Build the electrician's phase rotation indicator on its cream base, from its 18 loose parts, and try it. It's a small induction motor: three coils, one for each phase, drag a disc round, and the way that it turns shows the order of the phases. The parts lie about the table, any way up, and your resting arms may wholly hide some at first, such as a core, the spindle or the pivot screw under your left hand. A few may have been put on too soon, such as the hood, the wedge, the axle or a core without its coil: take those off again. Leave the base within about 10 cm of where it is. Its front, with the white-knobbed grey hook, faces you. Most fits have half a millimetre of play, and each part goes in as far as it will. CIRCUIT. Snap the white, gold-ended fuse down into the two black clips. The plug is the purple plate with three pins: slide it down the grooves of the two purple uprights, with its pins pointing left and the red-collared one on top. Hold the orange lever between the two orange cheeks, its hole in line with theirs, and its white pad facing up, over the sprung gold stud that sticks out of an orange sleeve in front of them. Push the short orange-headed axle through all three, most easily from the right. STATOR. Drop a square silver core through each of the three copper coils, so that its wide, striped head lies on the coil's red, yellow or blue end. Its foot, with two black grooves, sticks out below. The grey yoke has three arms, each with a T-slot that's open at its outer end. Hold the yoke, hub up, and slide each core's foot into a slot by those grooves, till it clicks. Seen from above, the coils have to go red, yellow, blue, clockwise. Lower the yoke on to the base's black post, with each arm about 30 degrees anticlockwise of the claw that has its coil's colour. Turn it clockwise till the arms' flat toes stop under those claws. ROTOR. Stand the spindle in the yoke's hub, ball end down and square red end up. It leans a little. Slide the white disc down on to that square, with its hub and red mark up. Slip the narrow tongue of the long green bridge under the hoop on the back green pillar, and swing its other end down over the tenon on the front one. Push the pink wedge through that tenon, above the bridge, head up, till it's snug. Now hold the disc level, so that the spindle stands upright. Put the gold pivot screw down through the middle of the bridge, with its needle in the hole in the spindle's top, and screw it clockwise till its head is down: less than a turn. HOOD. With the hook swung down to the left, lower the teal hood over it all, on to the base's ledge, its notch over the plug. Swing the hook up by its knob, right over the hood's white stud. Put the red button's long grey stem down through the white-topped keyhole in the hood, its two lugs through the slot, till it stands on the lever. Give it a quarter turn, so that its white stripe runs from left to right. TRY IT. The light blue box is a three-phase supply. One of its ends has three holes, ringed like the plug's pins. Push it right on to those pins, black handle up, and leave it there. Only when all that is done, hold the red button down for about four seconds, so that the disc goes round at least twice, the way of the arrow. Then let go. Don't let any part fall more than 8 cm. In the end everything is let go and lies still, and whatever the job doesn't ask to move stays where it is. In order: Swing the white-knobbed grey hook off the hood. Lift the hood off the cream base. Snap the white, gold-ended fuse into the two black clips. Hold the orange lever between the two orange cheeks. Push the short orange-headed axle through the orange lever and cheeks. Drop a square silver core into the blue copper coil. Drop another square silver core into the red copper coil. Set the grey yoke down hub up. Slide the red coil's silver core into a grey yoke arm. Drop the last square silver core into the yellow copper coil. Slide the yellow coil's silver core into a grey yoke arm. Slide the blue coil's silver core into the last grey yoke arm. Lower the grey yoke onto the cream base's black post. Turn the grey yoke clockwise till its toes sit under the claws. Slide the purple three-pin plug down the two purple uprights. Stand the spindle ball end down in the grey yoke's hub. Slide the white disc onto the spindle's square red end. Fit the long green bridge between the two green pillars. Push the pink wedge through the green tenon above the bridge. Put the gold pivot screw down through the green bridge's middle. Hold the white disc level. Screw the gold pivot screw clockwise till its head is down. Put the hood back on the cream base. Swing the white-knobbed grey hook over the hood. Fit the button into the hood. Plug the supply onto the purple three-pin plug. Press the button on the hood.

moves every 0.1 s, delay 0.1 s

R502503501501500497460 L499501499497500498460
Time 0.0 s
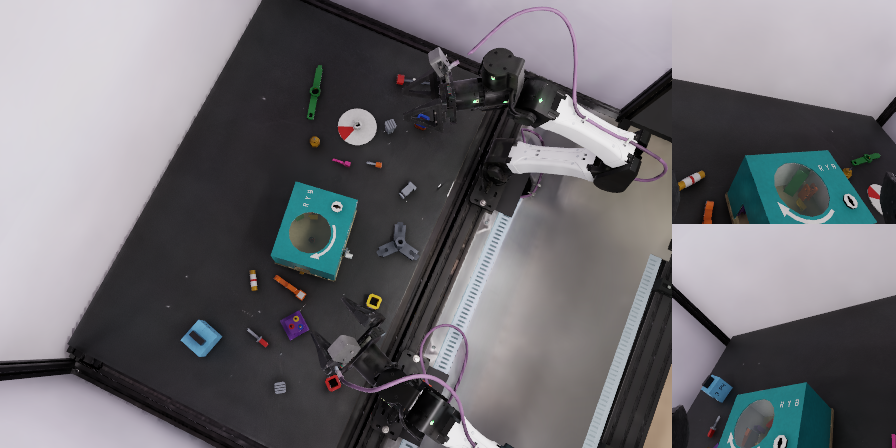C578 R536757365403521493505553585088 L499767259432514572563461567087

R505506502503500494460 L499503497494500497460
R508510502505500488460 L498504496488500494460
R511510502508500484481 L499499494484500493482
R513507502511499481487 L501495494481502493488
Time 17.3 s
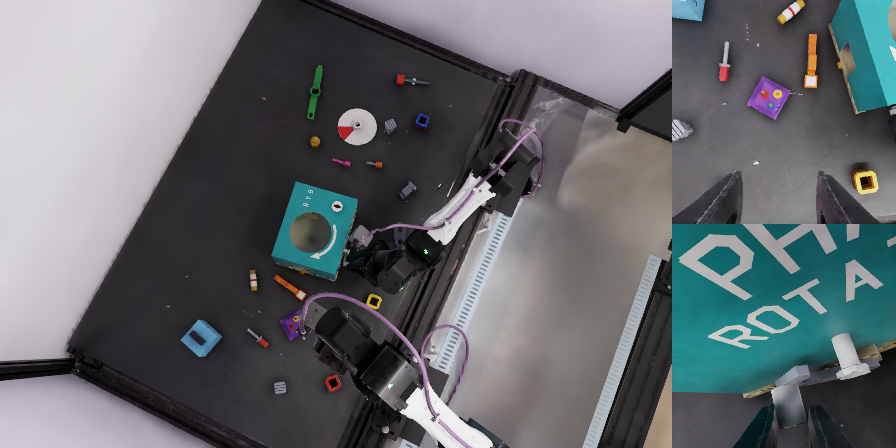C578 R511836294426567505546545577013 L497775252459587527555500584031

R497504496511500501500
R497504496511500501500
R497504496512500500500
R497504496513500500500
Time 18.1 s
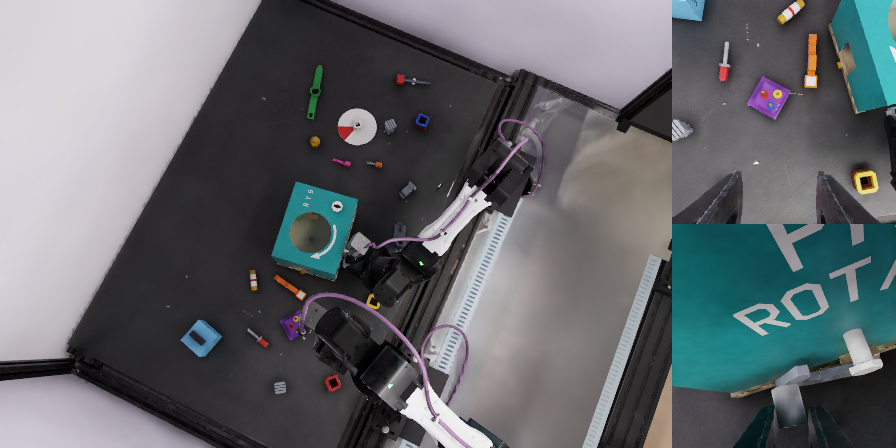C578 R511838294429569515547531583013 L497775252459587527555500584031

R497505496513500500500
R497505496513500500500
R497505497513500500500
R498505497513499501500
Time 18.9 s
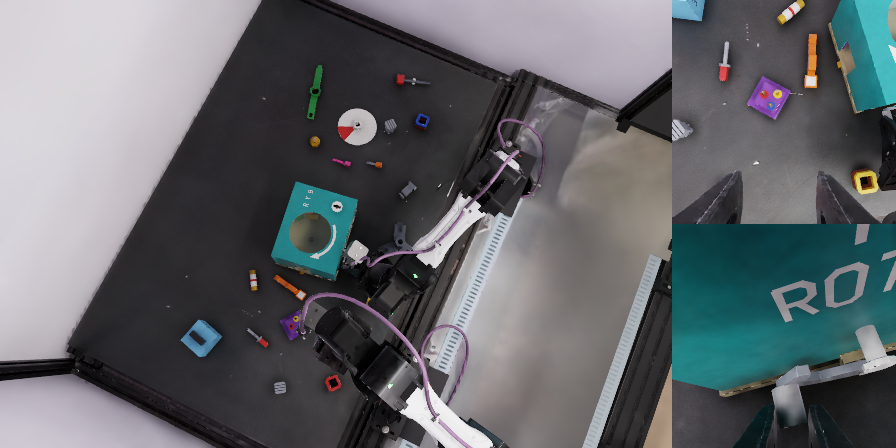C578 R511839293432569525549517586013 L497775252459587527555500584031

R498506498514499500500
R498506498514499500500
R498506498514499500500
R499506498514499500500
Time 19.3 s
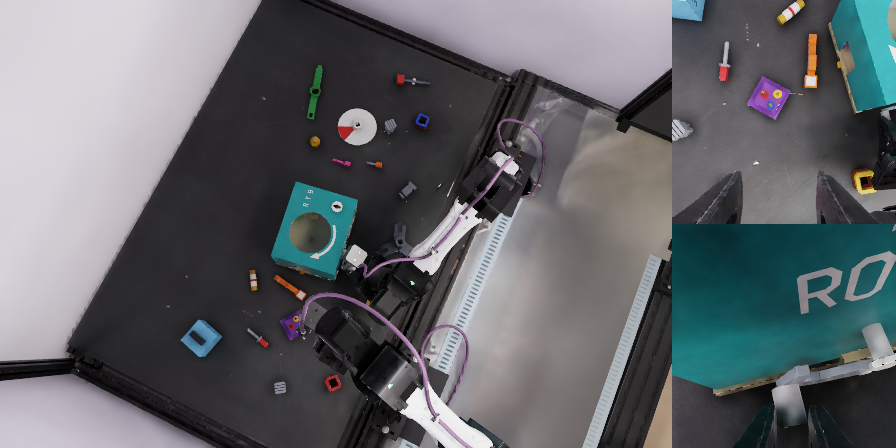C578 R511840293434569531549508587013 L497775252459587527555500584031

R499506498512499501500
R499505499509499502500
R499504499508499502500
R499504499507498502500
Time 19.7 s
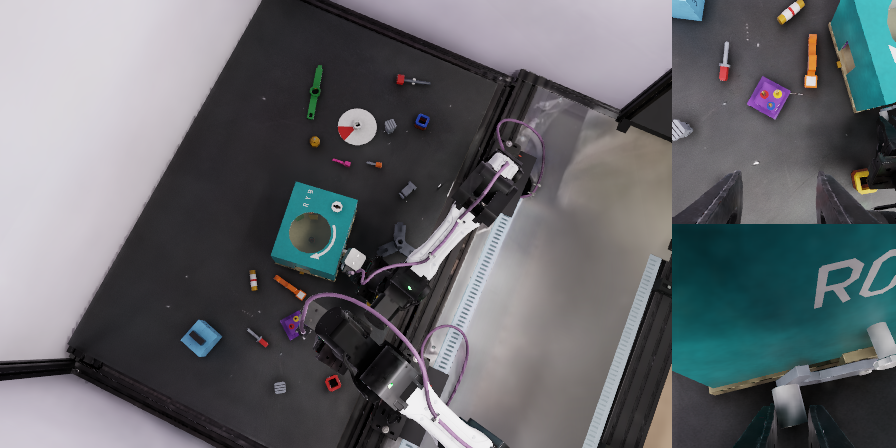C578 R510840293435568534549504587013 L497775252459587527555500584031

R499504499507498502500
R499504499506499503500
R499503499504499502500
R499502499
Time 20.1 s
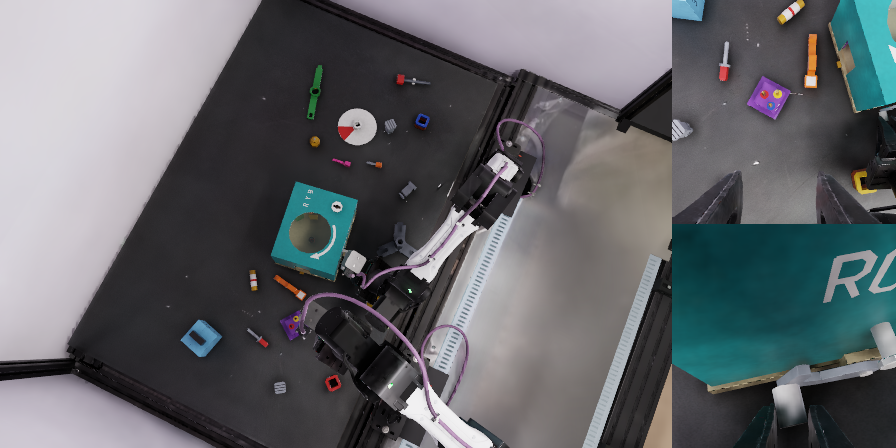C578 R510841293433565537547499588013 L497775252459587527555500584031

R499502499
hold
hold
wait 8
R500501500500500500514
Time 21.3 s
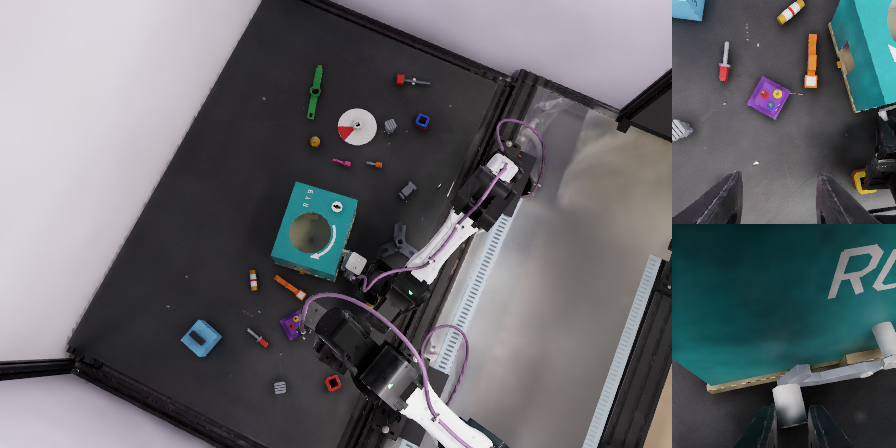C578 R510841292433564537547499588013 L497775252459587527555500584031

R501500500500500500512
R505492499501500499509
R512484501503500498500
R512471504503499497500
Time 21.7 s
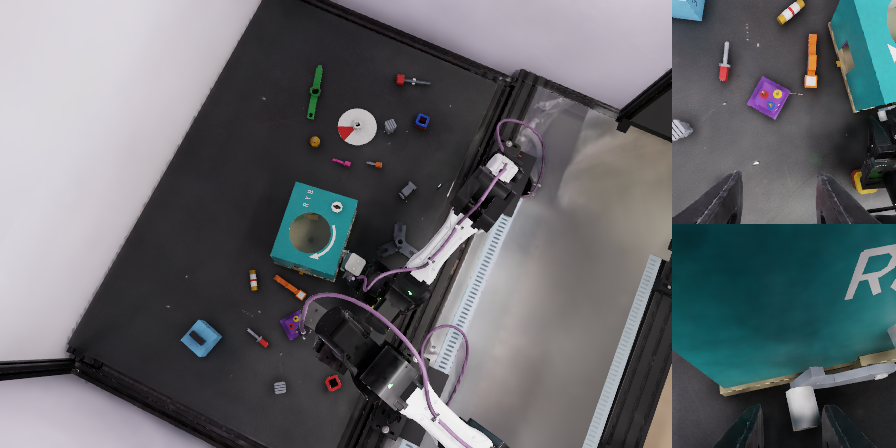C578 R509841291432564535547502588024 L497775252459587527555500584031

R513460508502499496500
R513442514501496493500
R512425520500494491500
R512423528500492488500
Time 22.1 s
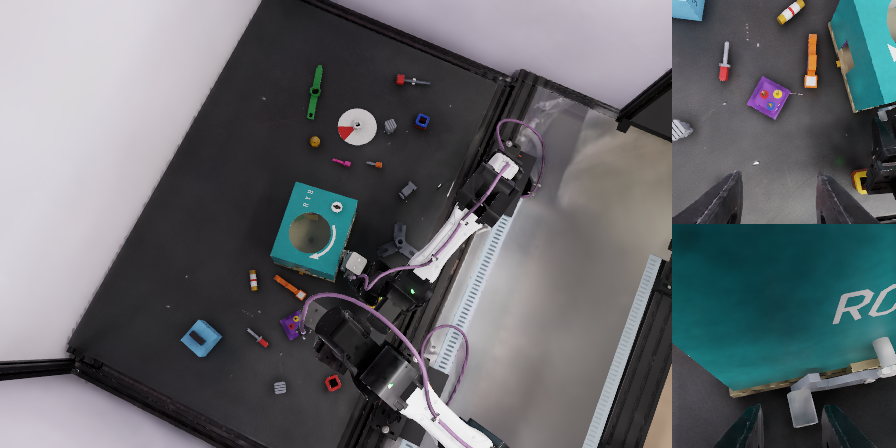C578 R510834291431564533546503589024 L497775252459587527555500584031

R512430536501491486500
R513448554503490482500
R515462564505488479500
R518475565505488479500
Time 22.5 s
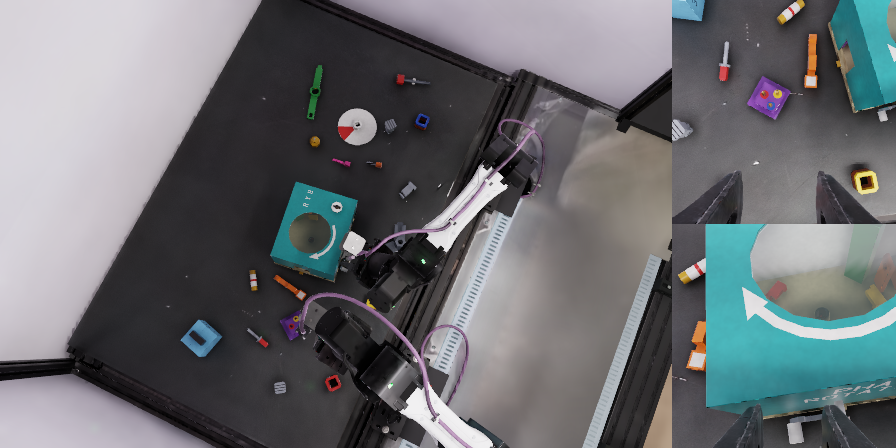C578 R507811297431568524541510591024 L497775252459587527555500584031

R522487561505488480500
R524499551506488481500
R525507538506489482500
R523510532505490484500
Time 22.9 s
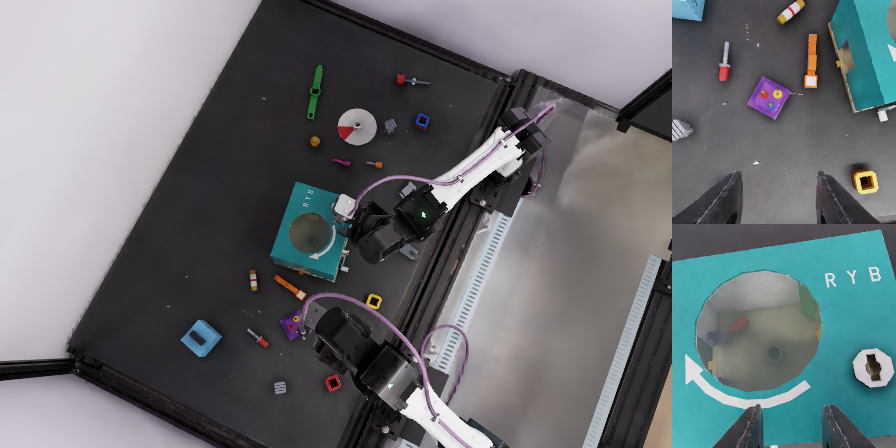C578 R506802313434573519536508593024 L497775252459587527555500584031

R523509529504492485500
R522508528503493487500
R521505525503494488500
R521506520503495489500
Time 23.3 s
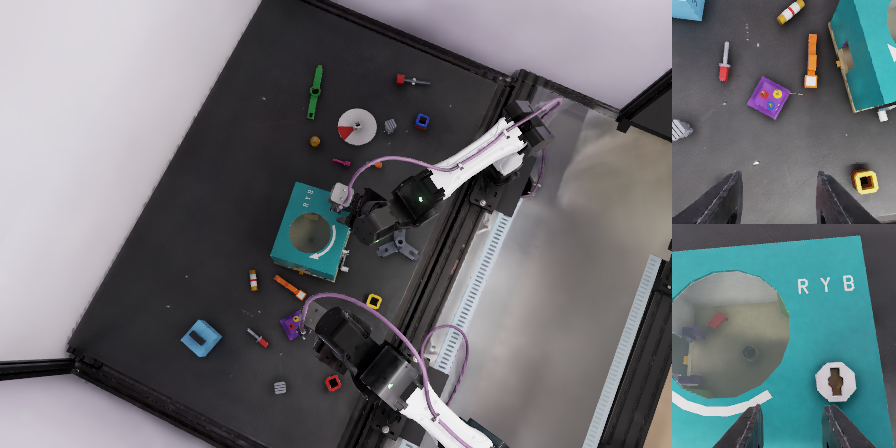C578 R506802319438576517532505595024 L497775252459587527555500584031

R520509515503496490500
R519513513503497490500
R517515514502497490500
R515515514502498491500
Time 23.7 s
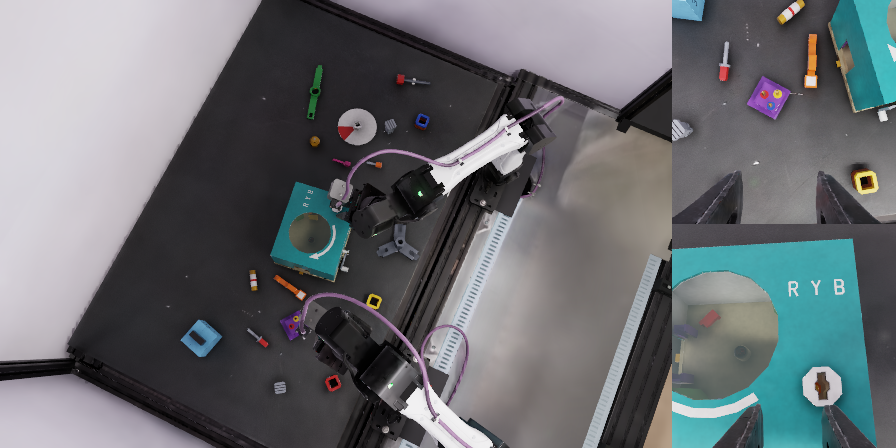C578 R506802321439577517530503595024 L497775252459587527555500584031

R513515513502498492500
R514513511502498492500
R515512509502497492500
R516512509502498492500
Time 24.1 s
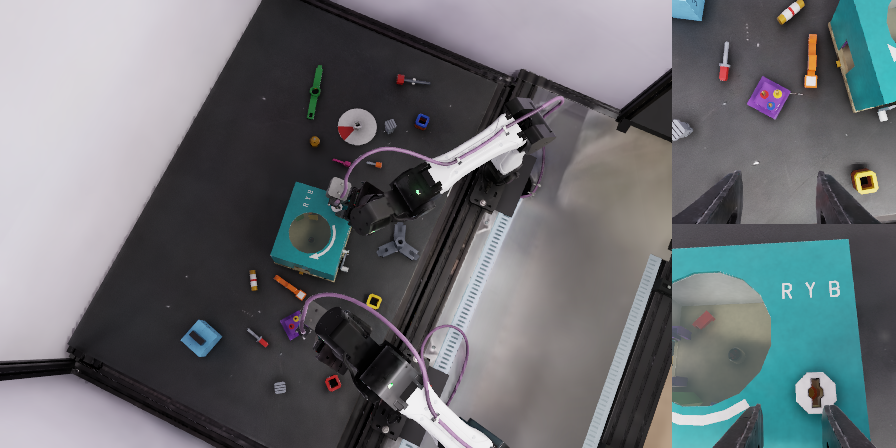C578 R505803322438577517530504595024 L497775252459587527555500584031

R517512509502498491500
R517512509502498491500
R517512510502498491500
R517511509502499492500
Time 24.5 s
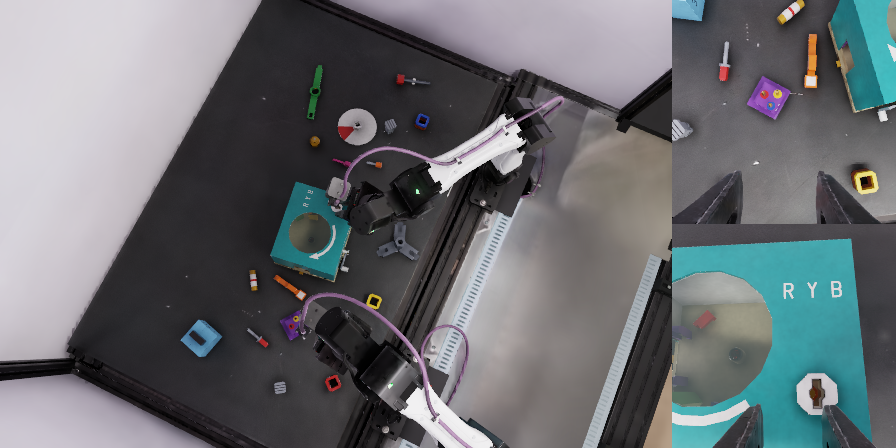C578 R505804322439578516530503595024 L497775252459587527555500584031

R515507508502499493500
R511501505501499496500
R506497503
R503497502
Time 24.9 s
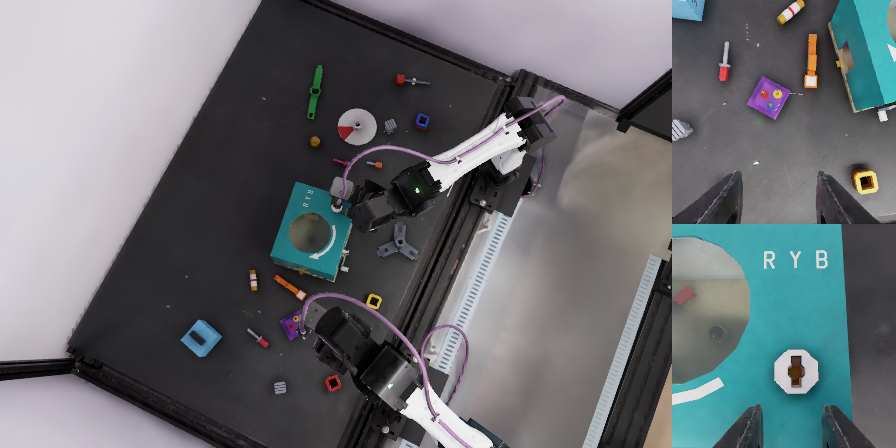C578 R509807324444581517529500596024 L497775252459587527555500584031

hold
hold
hold
hold
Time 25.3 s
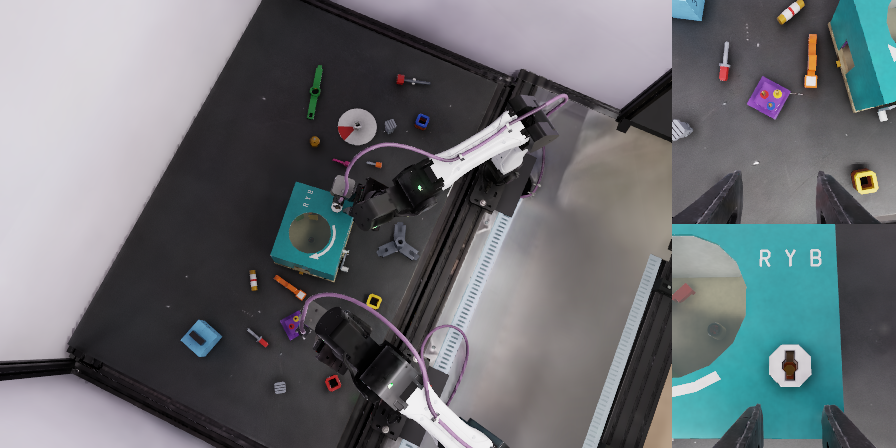C578 R509806324444581517528500596024 L497775252459587527555500584031

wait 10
R494507501500501500515
R490512502500501500515
R489513502500501500511
R489514502
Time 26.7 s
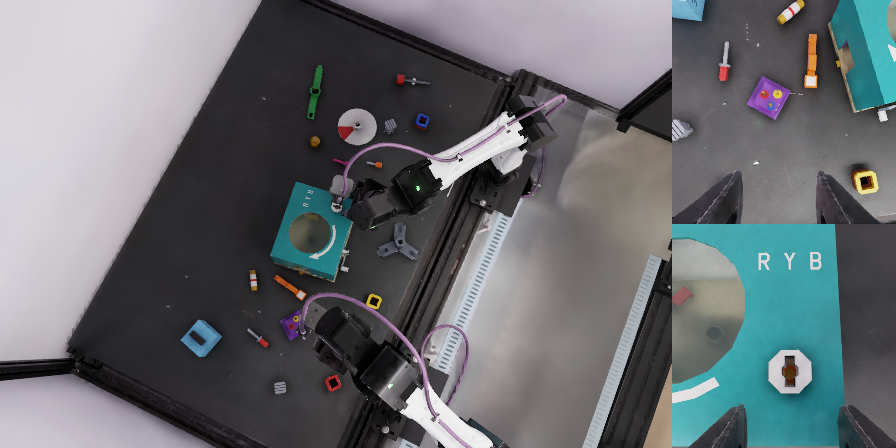C578 R508808325444581517530500595038 L497775252459587527555500584031

R490512501
R491510500
R491510500
R494508499
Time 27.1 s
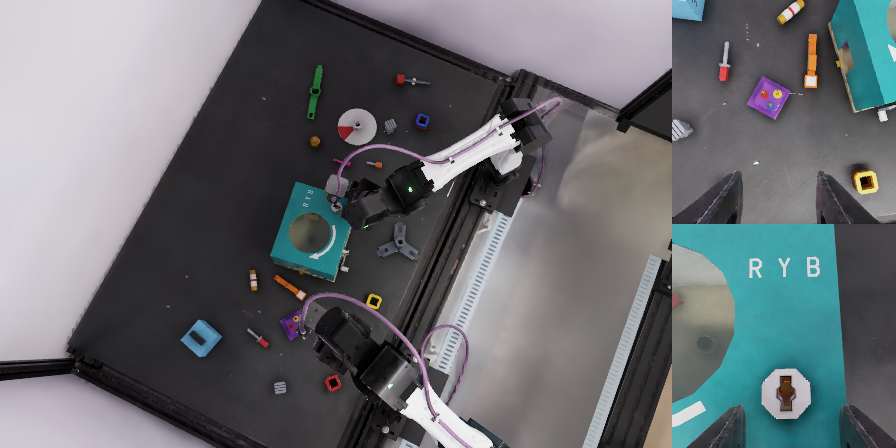C578 R506810326444581518530500595039 L497775252459587527555500584031

R493508499
R493509499
R493510499
R494509499
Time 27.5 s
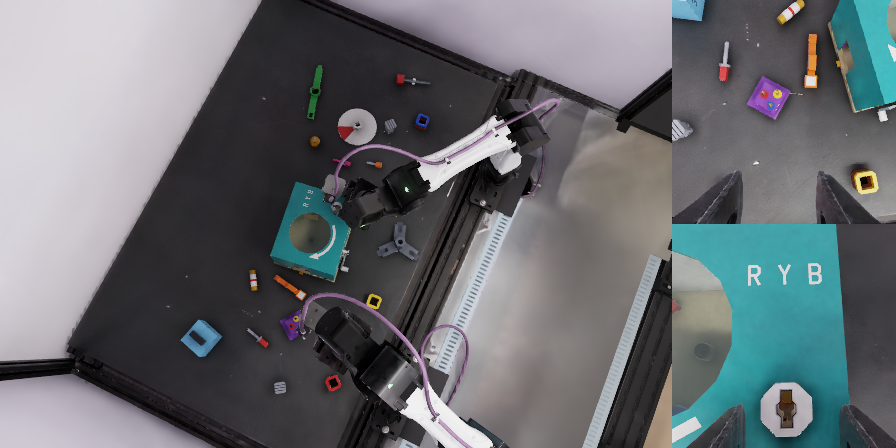C578 R504812327444581518531500595039 L497775252459587527555500584031

R496507498
R498505497
R498504497
R499504497
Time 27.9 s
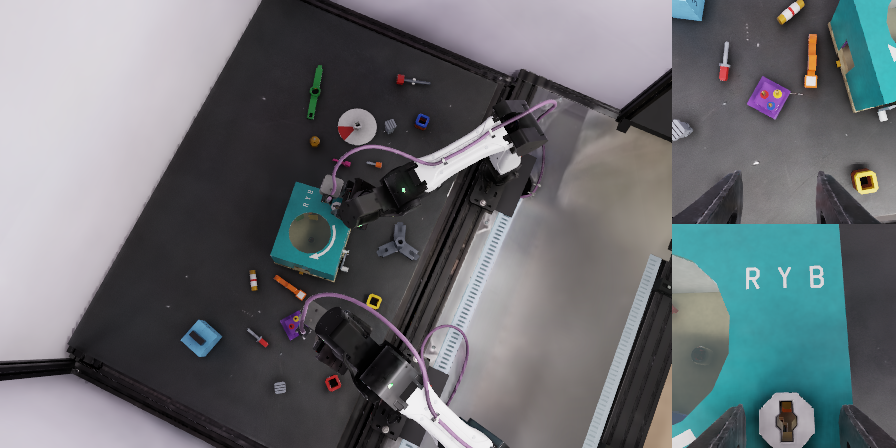C578 R503813327444581518530500595039 L497775252459587527555500584031

R499504497
R499503498
R500503498
hold
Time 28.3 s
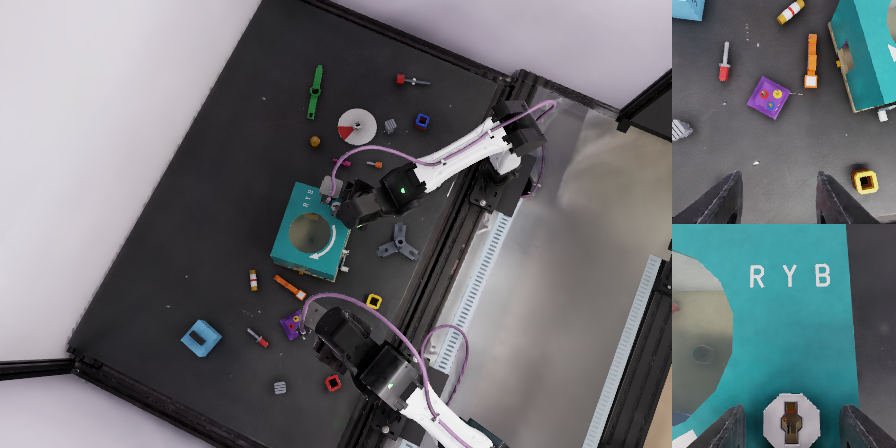C578 R503813326444581517529500596039 L497775252459587527555500584031

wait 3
R500501500
R500503500
R500505500
R500506500
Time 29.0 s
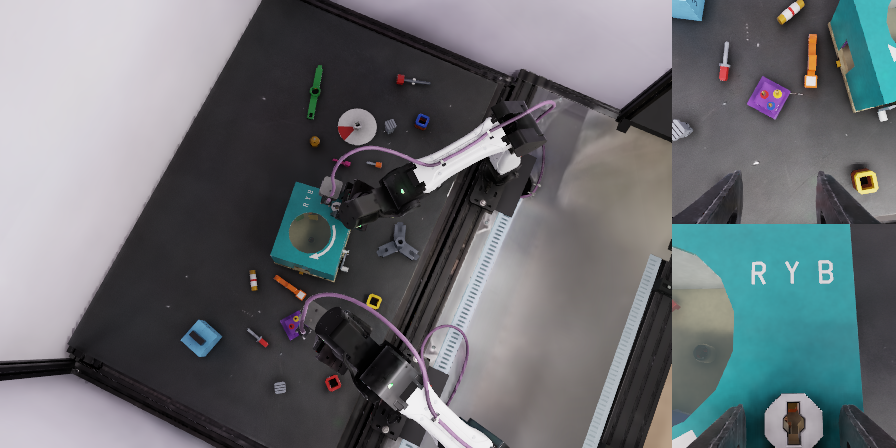C578 R503814326444581517529500596039 L497775252459587527555500584031

R500503500
hold
hold
hold
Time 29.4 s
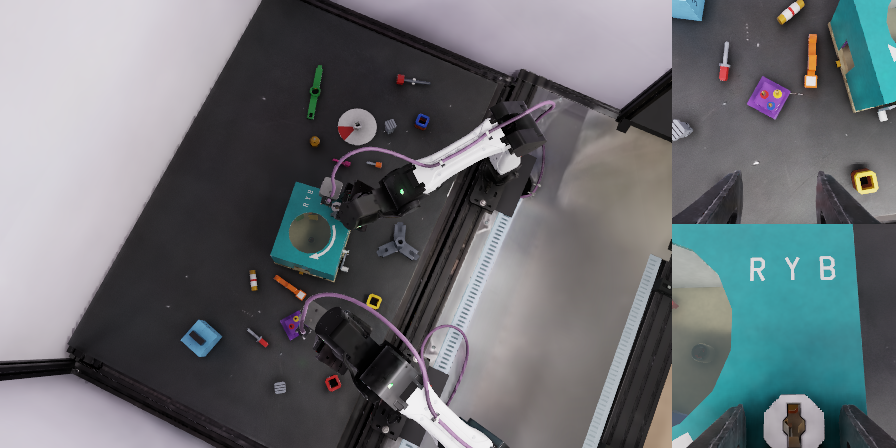C578 R503815326444581517529500596039 L497775252459587527555500584031

R500501500501500500461
R500501500501500500461
R501501500501500500477
R501502500500500500476
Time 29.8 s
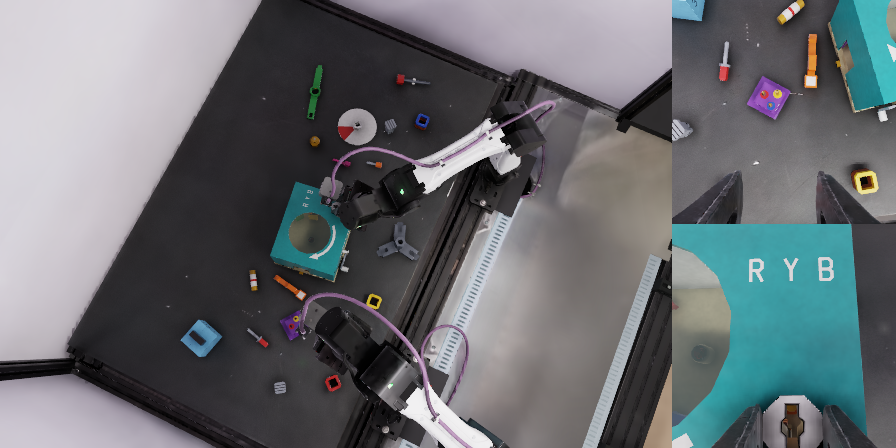C578 R503815326444581517529500596025 L497775252459587527555500584031

R501502500500500500476
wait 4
R500501500
R500500500
R500499500
R500498500
R500496500
R500495500
R500493500
R500491500
R500489500
R500486500
R500483500
R500480500
R500478500
R500476500
R500475500
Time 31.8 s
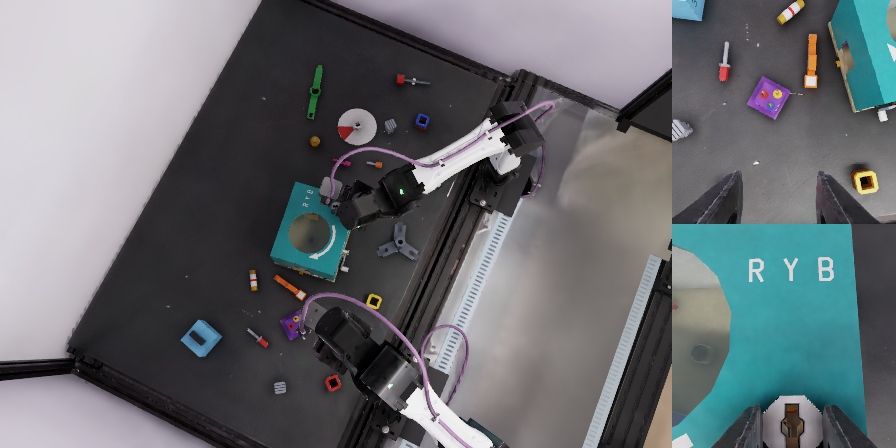C578 R503814326445581518529499596025 L497775252459587527555500584031

R500473500
R501471500
R500500500500500500490
R500500500
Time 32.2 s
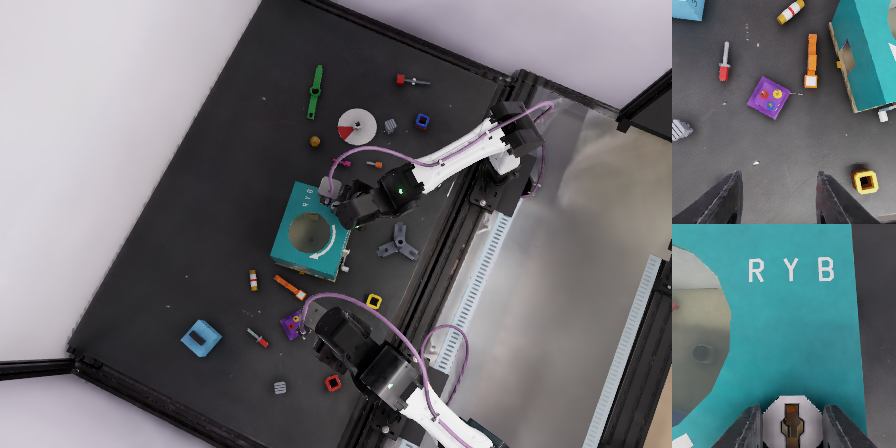C578 R503813326446582518529499596025 L497775252459587527555500584031

hold
R500497500
R500496500
R500496500
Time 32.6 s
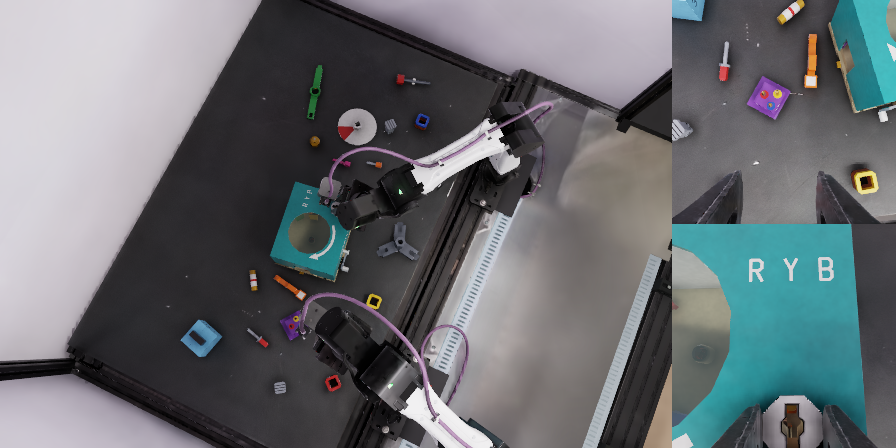C578 R503814326445582518529499596025 L497775252459587527555500584031

R501497501
R502497501499500502490
R502497501
R502495501
R500500500500500500490
hold
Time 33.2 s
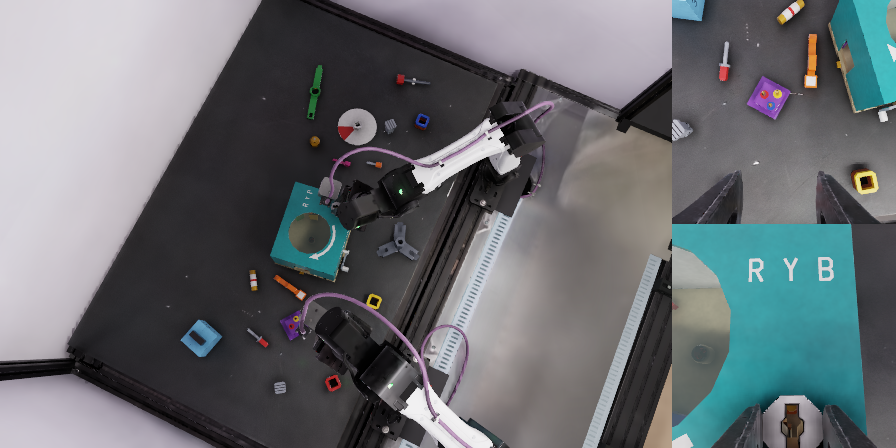C578 R503814326445582517529499596025 L497775252459587527555500584031

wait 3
R501500501500500501490
R501499500
R501498500
R501497501
R501495501
R501493500
R501491501
R501489501
R501486500
R501483500
R501481501
R501481501
R500478500
R500500500500500500490
hold
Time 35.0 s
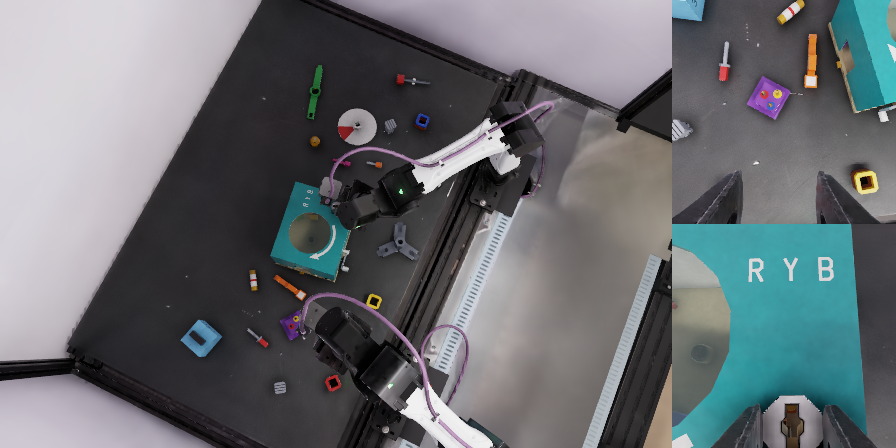C578 R503814326445582518529499596025 L497775252459587527555500584031

hold
hold
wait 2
R501500501499500501490
R501499501
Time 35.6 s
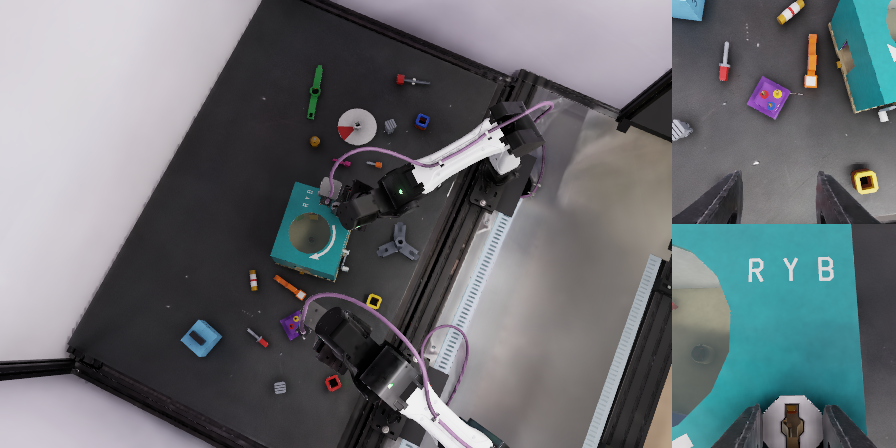C578 R503814326445582518529499596025 L497775252459587527555500584031

R501498501
R501496500
R501494500
R501492500
R501490500
R501488500
R501485500
R501482501
R501479500
R501480500
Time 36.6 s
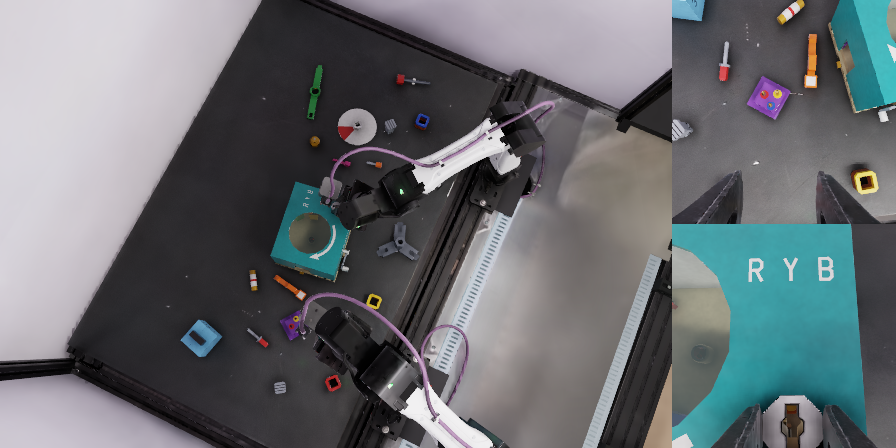C578 R503814326445582517529499596025 L497775252459587527555500584031

R500500500500500500490
hold
hold
hold
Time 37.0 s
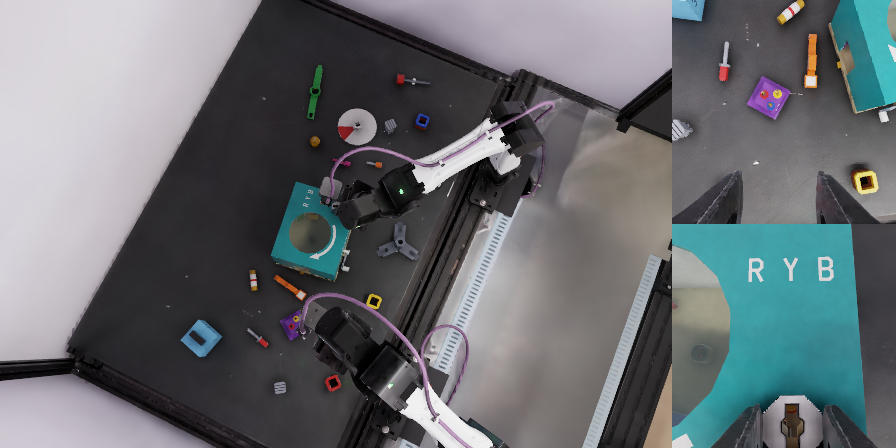C578 R503814326445582517529499596025 L497775252459587527555500584031

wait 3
R500498500
R500497500
R500496500
R500494500
R500492500
R500490500
R500488500
R500486500
R500483500
R500480500
R500500500
R500500500
hold
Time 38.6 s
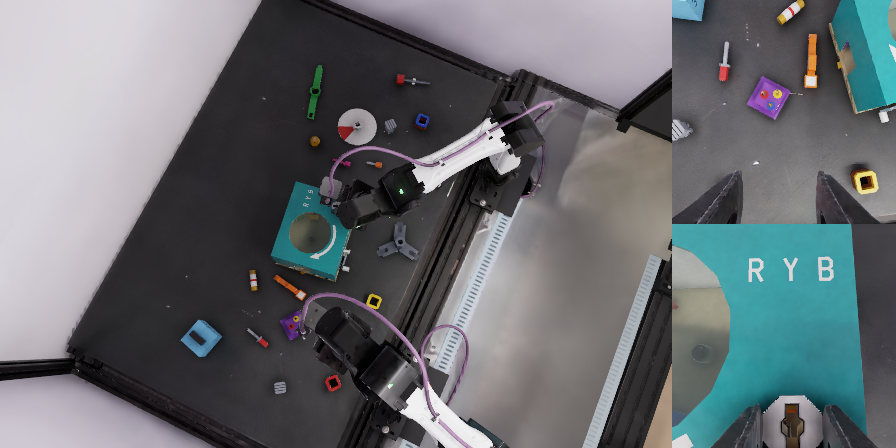C578 R503814326445582518529499596025 L497775252459587527555500584031

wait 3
R500499500
R500498500
R500497500
R500496500
R500494500
R500493500
R500491500
R500488500
R500486500
R500483500
R500480500
R500480500
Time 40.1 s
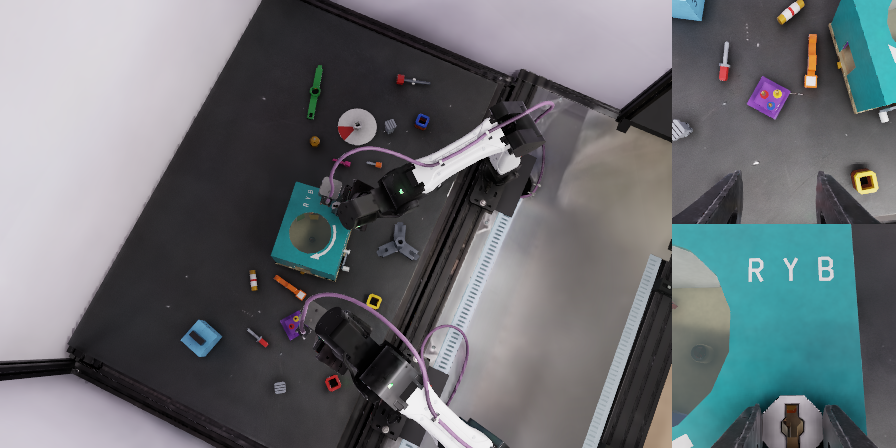C578 R503814326445582518529499596025 L497775252459587527555500584031

R500500500
R500500500500500500490
hold
hold
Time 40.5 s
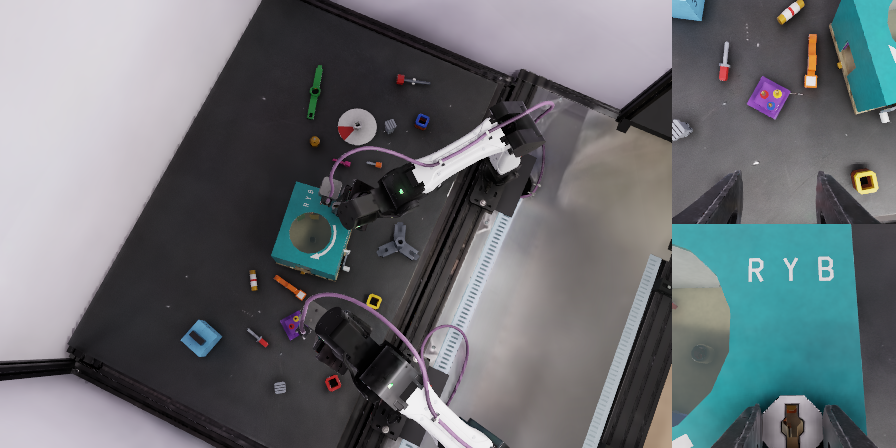C578 R503814326446582518529499596025 L497775252459587527555500584031

hold
R500499500
R499499499500500501490
R499498499
R499497499
R499496499
R499494499
R499492499
R499490500
R499488500
R499485499
R499482499
R499480499
R500500500500500500490
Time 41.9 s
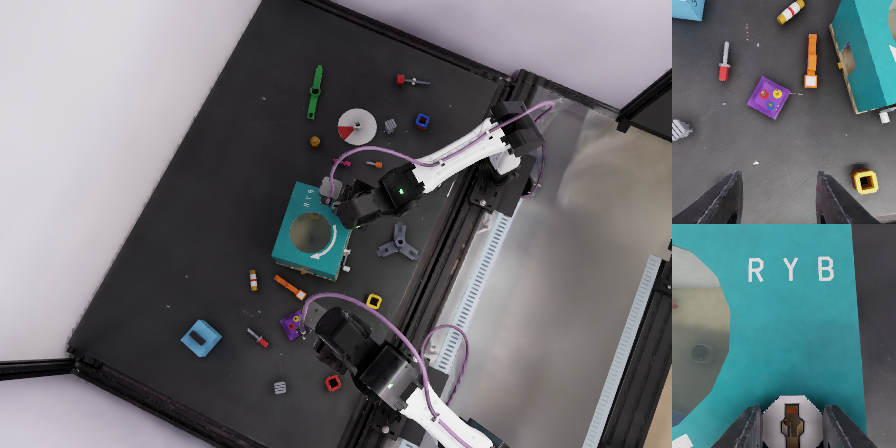C578 R503814326446582518529499596025 L497775252459587527555500584031

R500500500
hold
hold
hold
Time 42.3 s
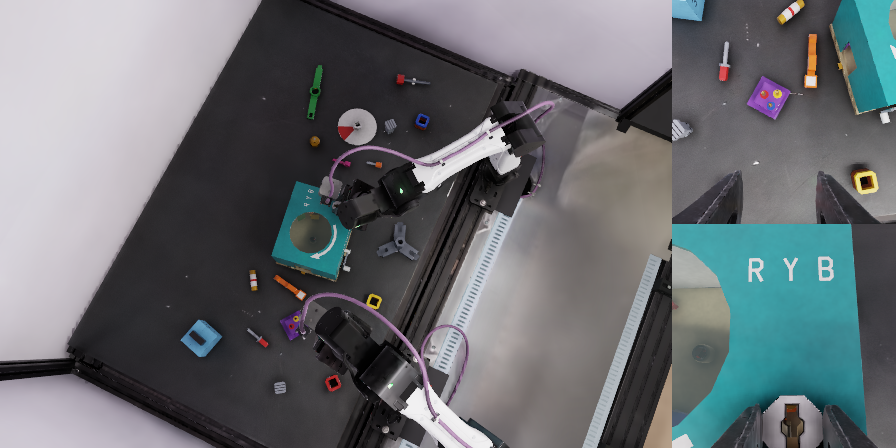C578 R503814326446582518529498596025 L497775252459587527555500584031

R498497500498500503490
R497494500497501505490
R496493500497501506490
R495489499497501506490
R493486499497501506490
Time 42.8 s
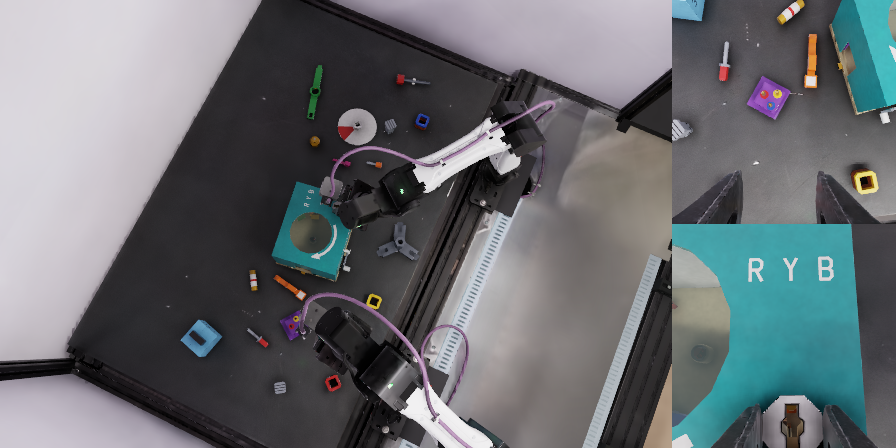C578 R503815326445582517529499596025 L497775252459587527555500584031

R492483498496501507490
R491480498496501507490
R491479498496501507490
R491478497496501507490
R491476497496501507490
R491474496496501507490
R491471496496501507490
R491469496496501507490
R491466496496501507490
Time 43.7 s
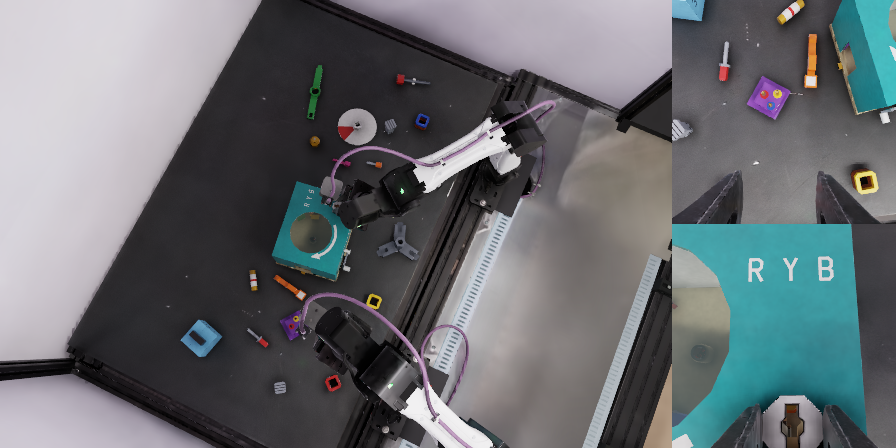C578 R504814326445582517529499596025 L497775252459587527555500584031

R491465497496501508490
R491465496496501508490
R491465496496501508490
R491463496496501508490
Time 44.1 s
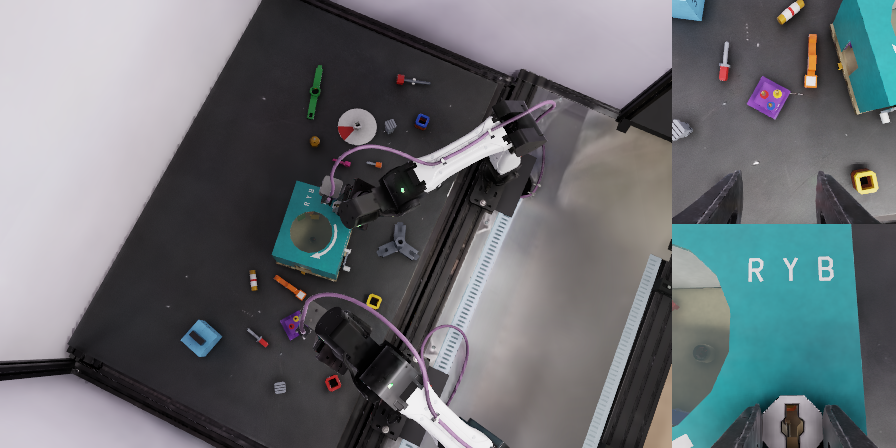C578 R504813326446582518529499596025 L497775252459587527555500584031

R491463496496501508490
R491462496496501508490
R491462496495501509490
R491462496495501509490
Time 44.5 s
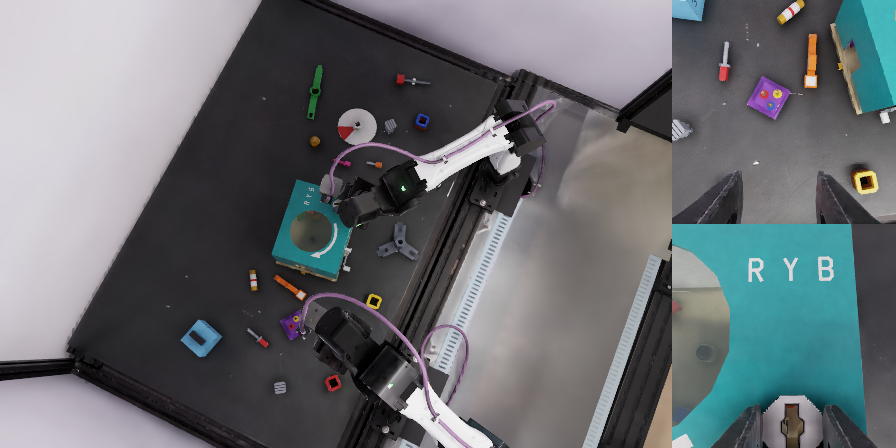C578 R504810326446582518529498596025 L497775252459587527555500584031

R491462496495501509490
R492461497495501509490
R491460497495501509490
R491461497495501509490
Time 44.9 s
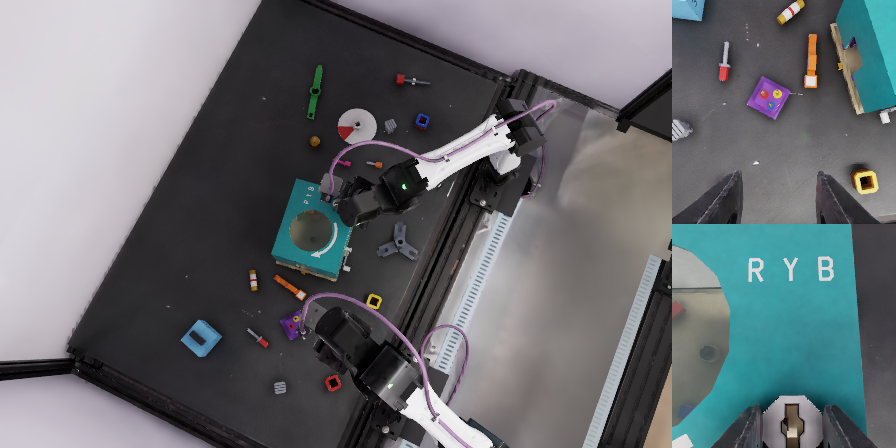C578 R504808326447583518529498596025 L497775252459587527555500584031

R492460497495501509490
R492461497495501509490
R492461497496501509490
R492460498496501509490
